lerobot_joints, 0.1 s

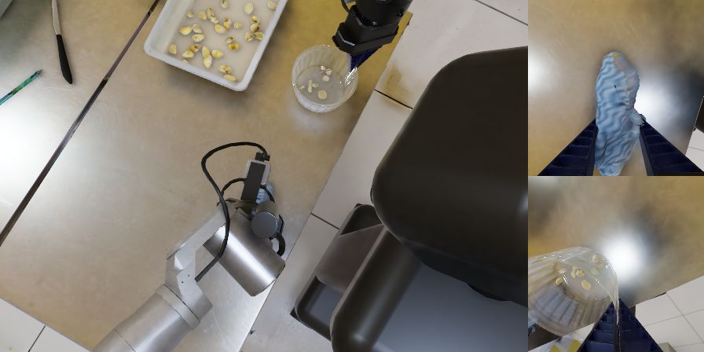R joints 56 -118 -36 -124 -110 43 -31, 242 -310 62, 4 22 -97, -56 -80 -20, 5. L joints -80 55 -89 -132 57 60 56, 251 43 17, 11 -30 -95, -94 -34 0, 45. Camera 184 110 850, 11 -16 -98, -84 -54 0
{"right_j1.pos": 56.5, "right_j2.pos": -117.7, "right_j3.pos": -36.4, "right_j4.pos": -123.9, "right_j5.pos": -109.9, "right_j6.pos": 42.7, "right_j7.pos": -31.3, "right_grip.pos": 4, "left_j1.pos": -79.5, "left_j2.pos": 55.3, "left_j3.pos": -89.1, "left_j4.pos": -132.0, "left_j5.pos": 57.3, "left_j6.pos": 59.7, "left_j7.pos": 55.8, "left_grip.pos": 44}

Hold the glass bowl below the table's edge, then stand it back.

{"right_j1.pos": 56.6, "right_j2.pos": -117.8, "right_j3.pos": -36.5, "right_j4.pos": -123.6, "right_j5.pos": -110.2, "right_j6.pos": 42.6, "right_j7.pos": -31.7, "right_grip.pos": 35, "left_j1.pos": -79.5, "left_j2.pos": 55.3, "left_j3.pos": -89.0, "left_j4.pos": -132.0, "left_j5.pos": 57.4, "left_j6.pos": 59.8, "left_j7.pos": 55.8, "left_grip.pos": 69}
